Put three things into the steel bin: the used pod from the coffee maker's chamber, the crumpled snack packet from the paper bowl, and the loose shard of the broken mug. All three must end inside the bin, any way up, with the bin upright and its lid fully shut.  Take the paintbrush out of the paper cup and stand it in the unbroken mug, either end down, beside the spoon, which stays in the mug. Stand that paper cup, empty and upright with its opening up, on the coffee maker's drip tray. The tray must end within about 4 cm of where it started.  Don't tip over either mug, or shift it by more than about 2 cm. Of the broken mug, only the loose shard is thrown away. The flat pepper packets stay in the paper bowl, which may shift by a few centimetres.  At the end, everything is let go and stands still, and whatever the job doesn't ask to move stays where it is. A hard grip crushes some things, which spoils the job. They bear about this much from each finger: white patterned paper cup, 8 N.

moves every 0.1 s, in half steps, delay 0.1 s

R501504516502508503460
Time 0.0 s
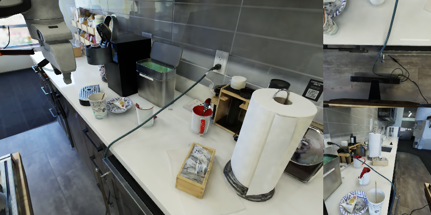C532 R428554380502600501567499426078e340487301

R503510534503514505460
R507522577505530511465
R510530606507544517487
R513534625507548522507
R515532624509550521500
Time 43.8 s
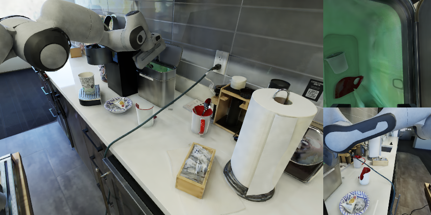C532 R495580497534589531566454559040e414527381

R491438482506502494500
R484426475507504496500
R460450457501506502500
R439482444497506507500
R413512426493506514500
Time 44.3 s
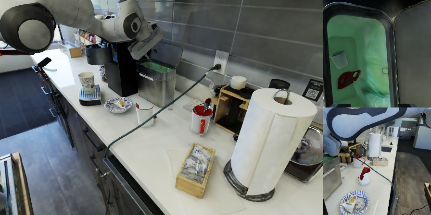C532 R490567491536587532568451555040e409513374

R403512418492508517500
R398526414489508517500
R400542420489508517500
R413576437489508517520
R429594451490508514520
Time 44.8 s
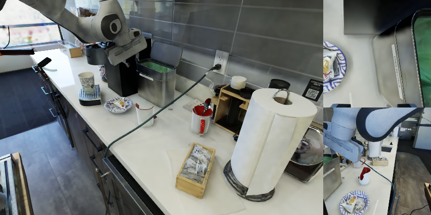C532 R466574471525595521578468554045e399496362

R446610469490506511510
R451616477489504509500
R463606484491504508500
R467596486493504507500
R479560490495504503500
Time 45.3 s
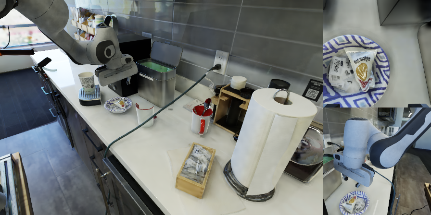C532 R453602463515598511583482552059e399498364

R486538493
R494512499
R496504498
hold
hold
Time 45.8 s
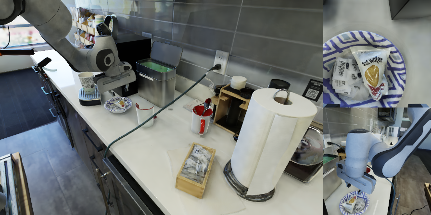C532 R450609462514599509584484551059e401500366

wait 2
R499522506
R499544510502500496500
R501570516506500494500
R503576519504500492500
R504560514
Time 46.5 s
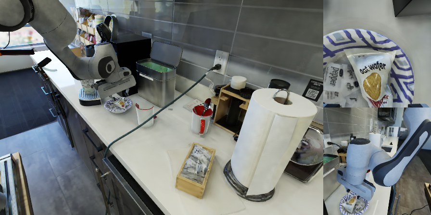C532 R450619463516598511584480551059e403504370

R504544509
R504528502
R503524501
R502514503
R501504504
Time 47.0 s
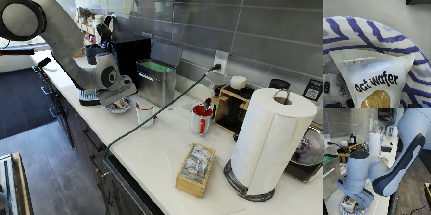C532 R450629465518598511584479551059e405510375

R501500502502500499495
R500500500500500500495
R502502499500500500495
R500500500500500500495
R500500500500500500495
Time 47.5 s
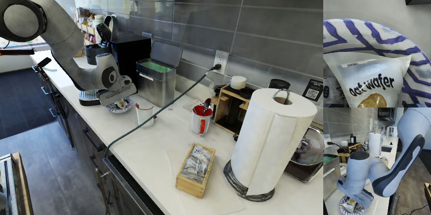C532 R450629465518598512583479551049e405510375

R500500500500500500495
R500502500500500500495
R500500500500500500495
R500500500500500500495
R500500500500500500495
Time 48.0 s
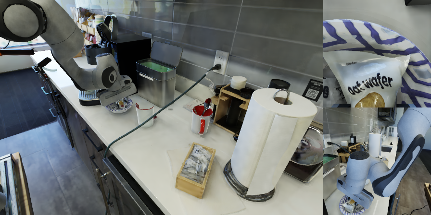C532 R450629465518598512583479551038e405510375

R500500500500500500495
R500500500500500500508
hold
hold
hold
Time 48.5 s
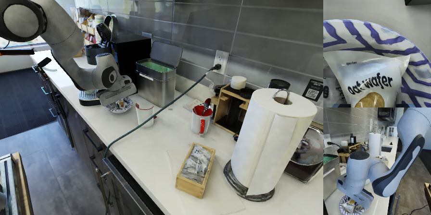C532 R450629465518598512583479551038e405510375

R500482500
R502464499
R504420499
R506390498
R519372504502496499500
R530376506505494497500
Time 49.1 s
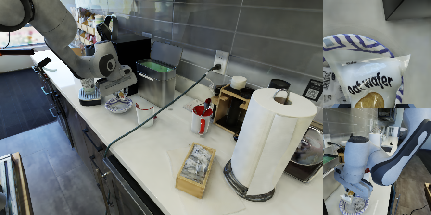C532 R452611466519597512583477551038e402503369

R542384513507492496500
R545386514507490496500
R551388526509490492500
R557396536510490489500
R571416554511488483500
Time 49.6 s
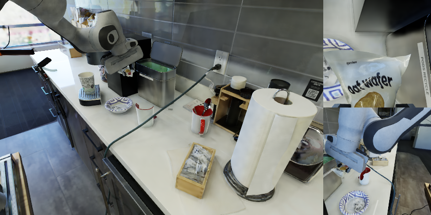C532 R464580470525595521577468555037e399497362

R580428567511486481500
R588446579512486478500
R588456583512488478500
R572484573509490485500
R560508559505494489500
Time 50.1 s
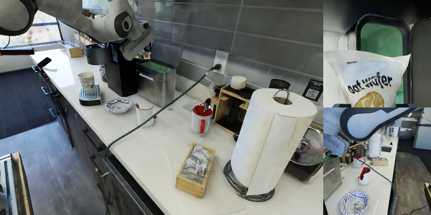C532 R485565488538586534563449559037e406507370

R544534541
R535542535499498498500
R525550527497498502500
R525550524498500504500
R520538520
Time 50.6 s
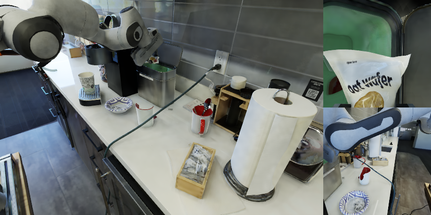C532 R494576497539585535560448560037e413523379

R514528517
R507508507
hold
R502496499
hold
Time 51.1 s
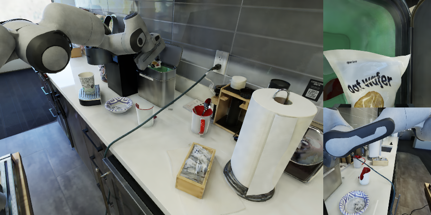C532 R497581500538585535560448560037e414531382

hold
hold
hold
hold
hold
R500500500498500501516
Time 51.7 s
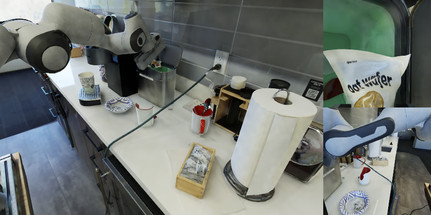C532 R497581500538586535561448560037e414531382

R500500500498500501516
R501498502500500500510
hold
hold
hold
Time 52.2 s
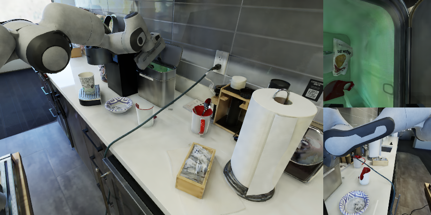C532 R497581500538586535561449561053e414531382

hold
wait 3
R501488494497492495500
R505474489495484489500
R510450479493472483500
R512436471490464478500
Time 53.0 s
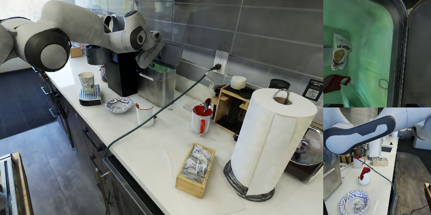C532 R498577499540584536552447567053e415529381

R541428468509480477525
R565424472530498480525
R583442477541510483515
R580456483543516489500
R557482506529512493500
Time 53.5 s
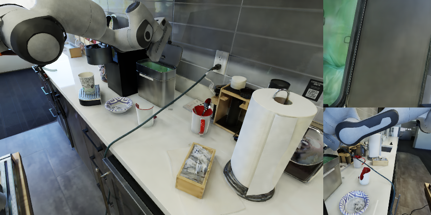C532 R513558491552567553536427558079e418523374

R545508518517508496500
R532526527506504498500
R526528528
R521524525
R519518521
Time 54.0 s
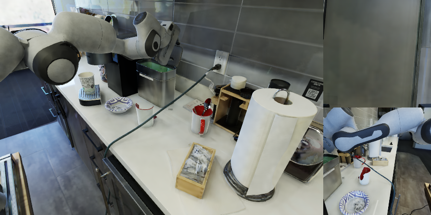C532 R523563495557560557536420548078e422536378

R501510502499500503500
R484504487498500504500
R468492469492498510500
R466490463485500514500
R463498465487500513500
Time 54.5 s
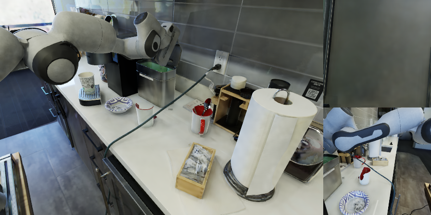C532 R521564493554564554539424551078e422534377

R460500469492500510500
R458508468497500507500
R457512471
R463520476
R470526476
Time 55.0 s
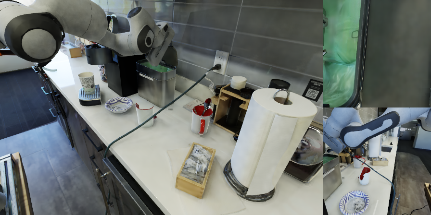C532 R512565486549571550544430555078e418518370

R477526477498500501500
R477524477
R474512474497500502500
R470504469497500502500
R469494468496500505500
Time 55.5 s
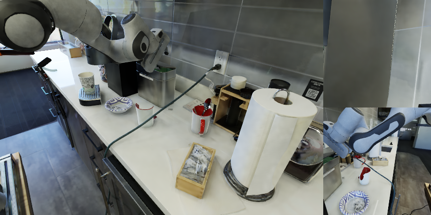C532 R506571480548572549545431557078e415512367

R469494468
R458486458490500511500
R447476449485500517500
R452468455487500516500
R466476467490500511500
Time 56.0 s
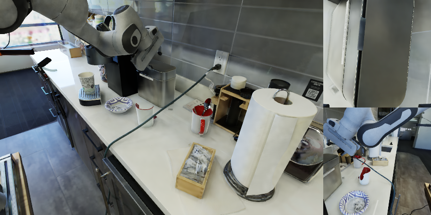C532 R496567471542580543551440562078e409502360

R486502485496500505500
R495502496
R497498499
hold
hold
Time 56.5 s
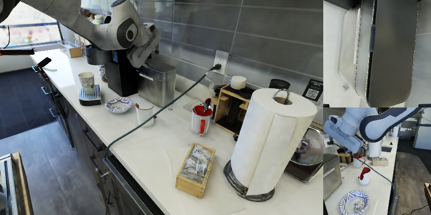C532 R493565468540583540552444564078e407498357

hold
hold
hold
hold
hold
hold
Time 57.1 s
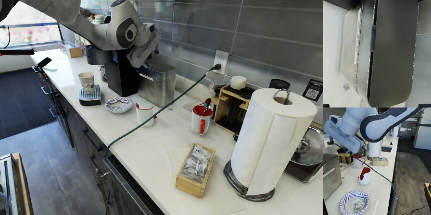C532 R493565468540583540553444564078e406498357

hold
hold
hold
hold
hold
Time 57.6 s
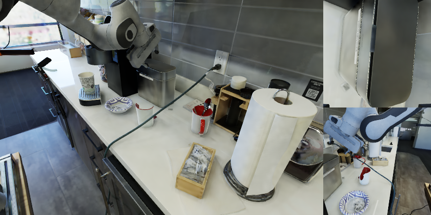C532 R493565468540583540553444564078e406498357

hold
hold
hold
hold
hold
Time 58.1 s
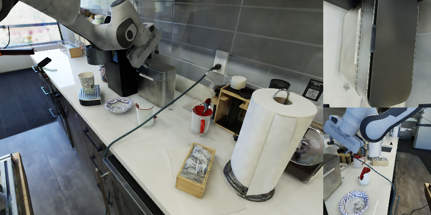C532 R493565468540583540553444564078e406498357

done
